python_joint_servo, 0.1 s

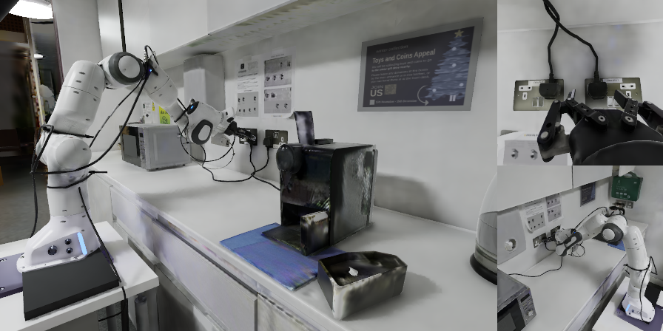R joints 9 22 -4 -116 15 203 -8, 786 27 204, 90 -4 -43, 5 100 3, 88. Camera -94 -1029 327, 63 76 -19, 77 -64 0
arm.servo_j([0.159, 0.389, -0.066, -2.025, 0.268, 3.542, -0.132])
arm.gripper.move(0.088)

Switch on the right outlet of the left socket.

arm.servo_j([0.269, 0.381, -0.165, -2.026, 0.374, 3.523, -0.205])
